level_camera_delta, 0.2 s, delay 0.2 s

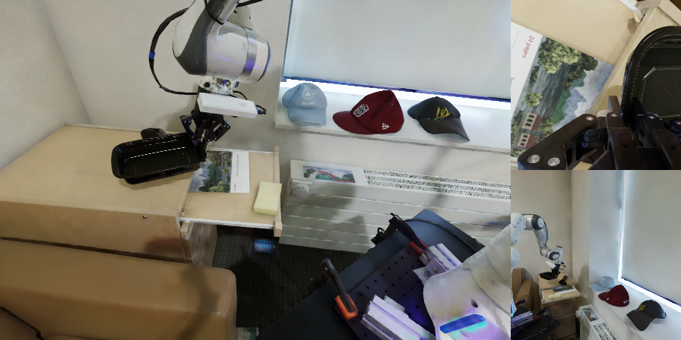R -126 393 561, -25 96 -12, -88 -28 -39, 12. Camera 506, 4 64 77, 100 -7 0

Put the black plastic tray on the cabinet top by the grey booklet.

R456498462501547499488
